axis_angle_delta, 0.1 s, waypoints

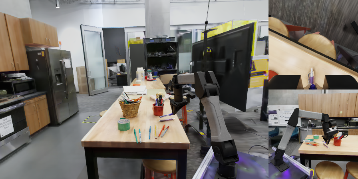R 357 -255 58, 5 -27 -96, -82 54 -19, 7. Camera -58 659 425, 63 -75 -19, -77 -64 -4

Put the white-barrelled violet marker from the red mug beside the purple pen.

position: -0.9 0.7 -1.3; rotation: 0.71 -0.12 -0.70 5.0; gripper: 0.2
